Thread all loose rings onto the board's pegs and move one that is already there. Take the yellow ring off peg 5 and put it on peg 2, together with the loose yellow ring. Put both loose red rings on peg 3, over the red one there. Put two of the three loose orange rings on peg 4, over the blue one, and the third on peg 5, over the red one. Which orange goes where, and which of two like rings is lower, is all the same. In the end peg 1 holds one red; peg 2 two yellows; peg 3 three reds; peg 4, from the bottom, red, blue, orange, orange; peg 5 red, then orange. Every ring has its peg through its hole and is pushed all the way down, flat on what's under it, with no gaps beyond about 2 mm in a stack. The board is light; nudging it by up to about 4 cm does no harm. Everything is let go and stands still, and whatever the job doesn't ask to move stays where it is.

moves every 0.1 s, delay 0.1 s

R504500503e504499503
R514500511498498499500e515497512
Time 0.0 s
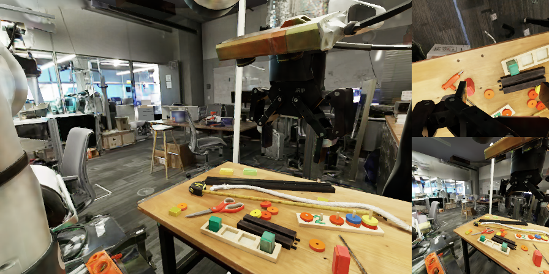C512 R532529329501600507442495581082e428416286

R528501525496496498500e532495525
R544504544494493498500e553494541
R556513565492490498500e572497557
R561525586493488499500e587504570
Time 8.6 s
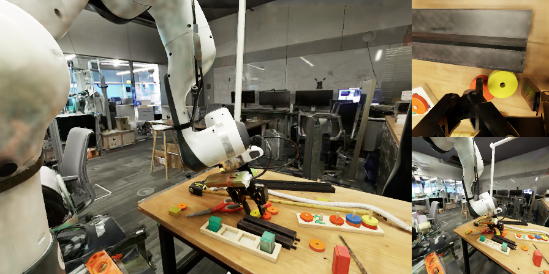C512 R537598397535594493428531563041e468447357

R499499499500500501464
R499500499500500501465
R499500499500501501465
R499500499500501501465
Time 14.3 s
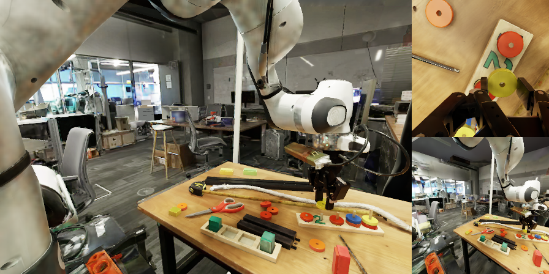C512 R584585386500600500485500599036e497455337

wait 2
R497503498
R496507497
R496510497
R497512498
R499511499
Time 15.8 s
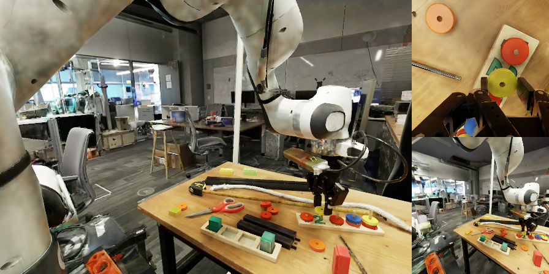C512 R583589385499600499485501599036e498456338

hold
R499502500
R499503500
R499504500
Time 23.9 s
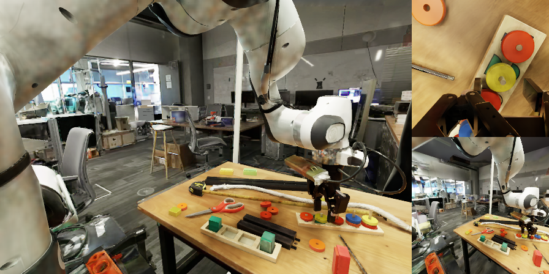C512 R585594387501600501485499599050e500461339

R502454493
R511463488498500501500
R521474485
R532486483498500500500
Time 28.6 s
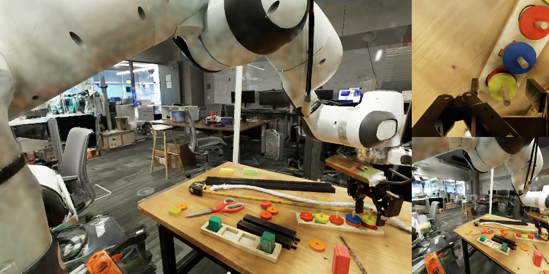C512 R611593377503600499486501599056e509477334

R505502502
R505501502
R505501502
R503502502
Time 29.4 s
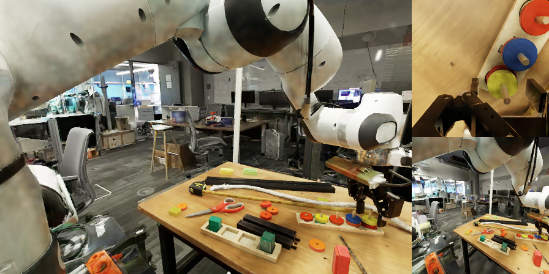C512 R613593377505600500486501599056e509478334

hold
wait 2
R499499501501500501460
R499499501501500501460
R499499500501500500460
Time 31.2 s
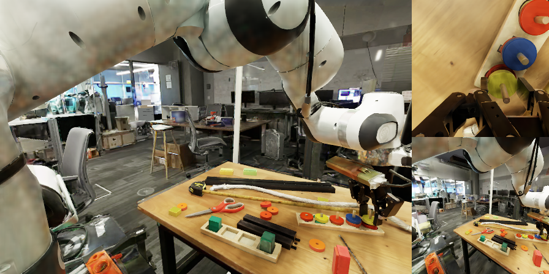C512 R612592377505600501485500599036e509476334

R494476497
R494476497
R493476497
R492477497
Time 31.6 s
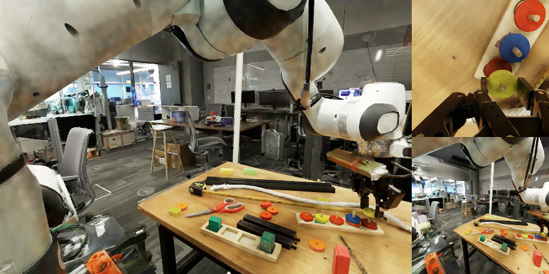C512 R613586378507600502485499599036e508472333

R491478496
R491480496498500503490
R482482499498500503490
R473483502498500503490
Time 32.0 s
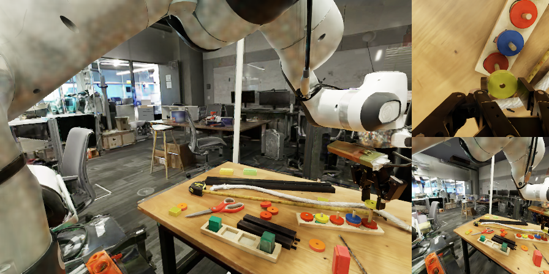C512 R613581378507600503485499599036e507468333

R460488506498500503490
R451491508498501502490
R450494508
R449496507
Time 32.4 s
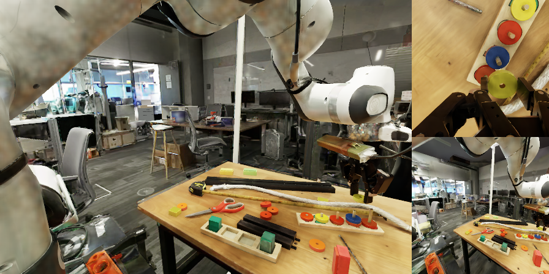C512 R603578382505600502484499599036e502461334

R451497505
R464497500
R469501499
R474504498
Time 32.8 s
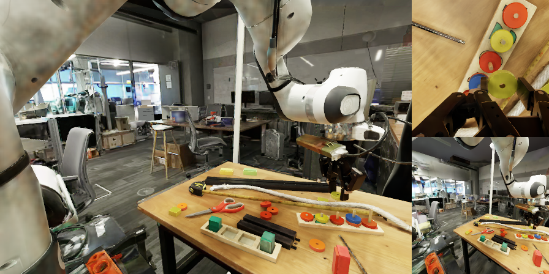C512 R591578386504600502484498599036e498454336

R476506498
R480505499
R486506498
R491506497
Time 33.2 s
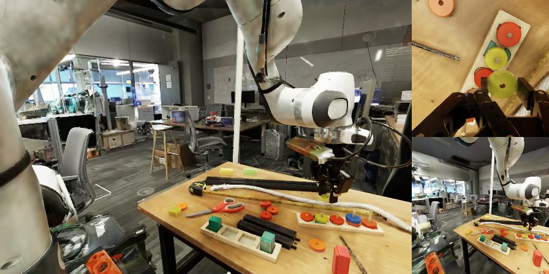C512 R585581387504600502484499599036e496452336

R495507497
R496507497
R497508498
R498509499
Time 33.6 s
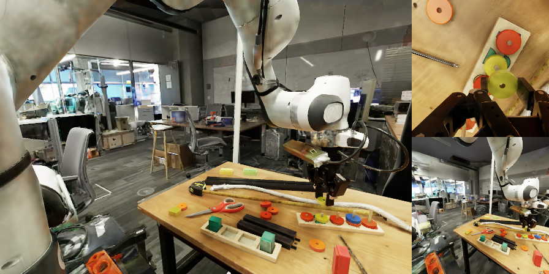C512 R584583386504600502484499599036e495452337

R499509499
R500508500
R501506500
R502505500
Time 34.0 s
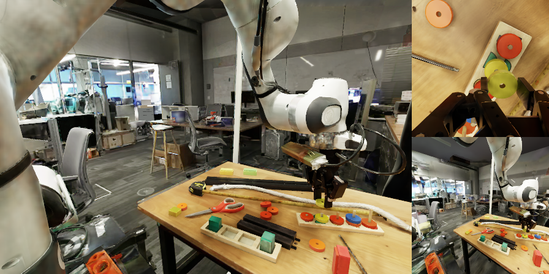C512 R583584386504600502484499599036e495452337

R502504500
R503504500
R503504500
R503504500
R503503499
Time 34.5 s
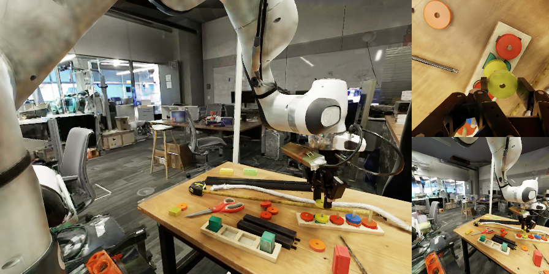C512 R583585386504600502485499599036e495452337

R503502499
R503500499
R503499500
R503499500
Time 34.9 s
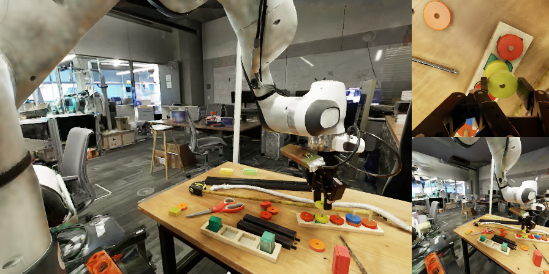C512 R583585386505600501486500599036e495453338

hold
hold
hold
hold
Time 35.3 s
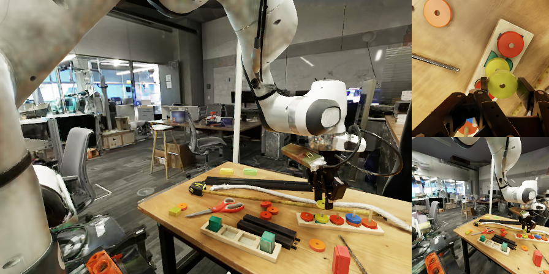C512 R584585386505600501486500599036e496453338

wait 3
R498504499
R497508499
R497511499
R498512499
R500509501
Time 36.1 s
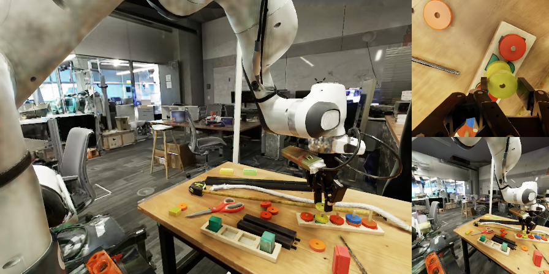C512 R583587385504600500486500599036e496454338

R501507502
R502505502
R502503502
R502502502
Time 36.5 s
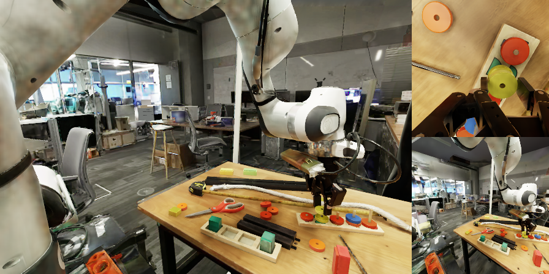C512 R583589385504600500486501599036e497455339

R502501502
R502501502
R501501502
hold
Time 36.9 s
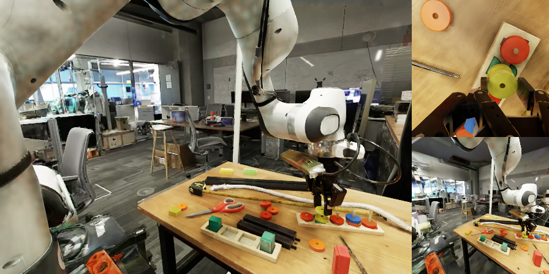C512 R583590385505600500486500599036e497455339

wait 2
R499502501
R499503501
R499505501
R499506501
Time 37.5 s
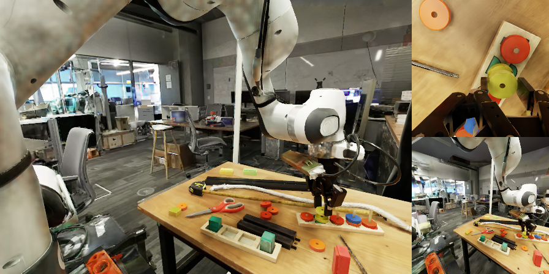C512 R583590385505600500486500599036e497456339

R499505501
R499506501
R499506501
R499505500
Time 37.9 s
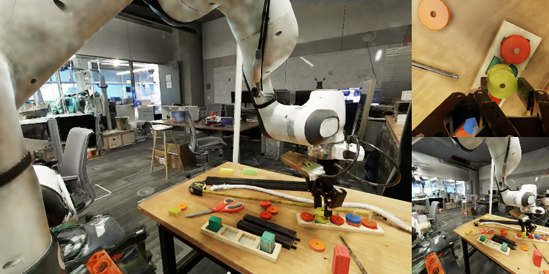C512 R583591386505600500486500599036e497456339

R499504500
R499502501
hold
hold
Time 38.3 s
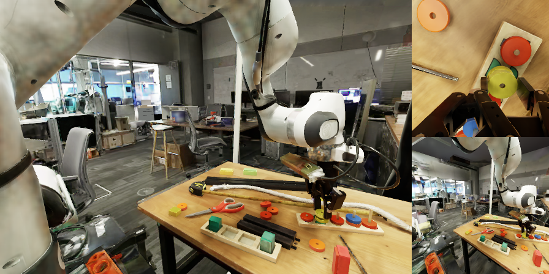C512 R583592386505600500486500599036e497457339

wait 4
R500504500
R500508500
R501507500
R501506500
R502503500501500500517
R501502500501500500517
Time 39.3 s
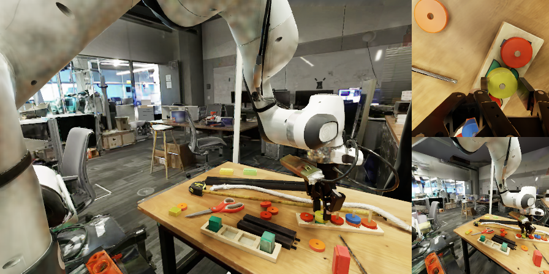C512 R583593386505600500486501599036e498458339

R501502500501500500517
R501501500501500500512
hold
hold
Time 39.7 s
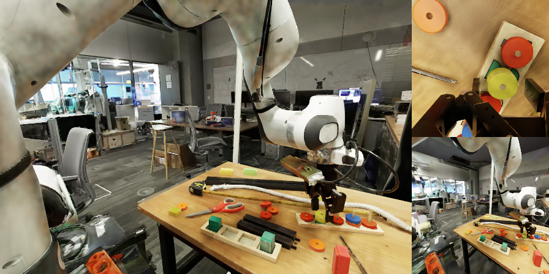C512 R583594386505600501486500599053e498458339

hold
hold
hold
hold
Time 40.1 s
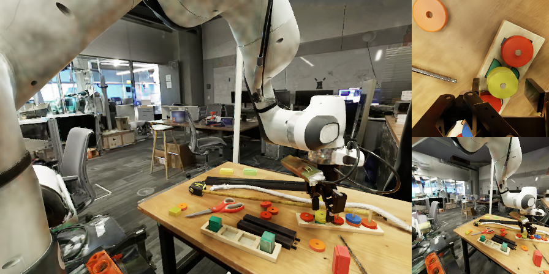C512 R583594386505600501486500599053e498458339

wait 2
R499493500
R499487500
R499474500498495501500
R498463499496489502500
R489458502493483503500
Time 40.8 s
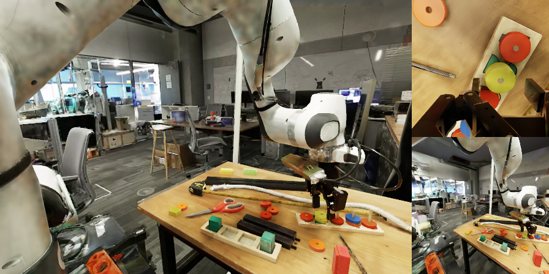C512 R585591387506600502482499598053e497456339

R481458505491479503500
R471468510490477503500
R464478513489475503500
R460487514489475503500
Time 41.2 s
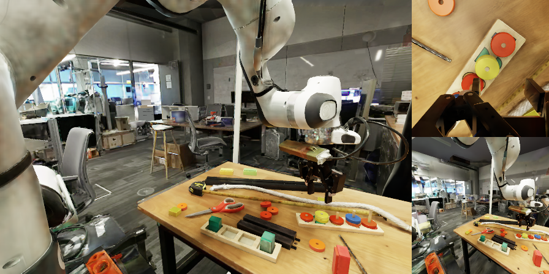C512 R581582391504600498464503593053e495452339

R459493513488475503500
R459495512488475502500
R460494511488475502500
R461493511488475502500
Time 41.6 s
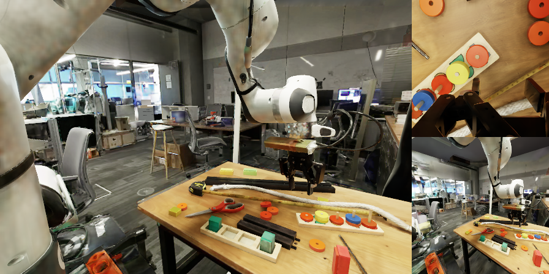C512 R570581400503599490439510578053e491451343

R461492510488475502500
R462493510488475502500
R464495509488475501500
R475495503491482501500
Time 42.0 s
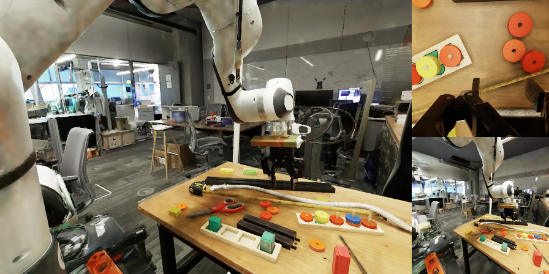C512 R559581407504598483421513559053e487451346

R479498501491484500500
R482501499492485500500
R483503499492486500500
R485503498492489500500
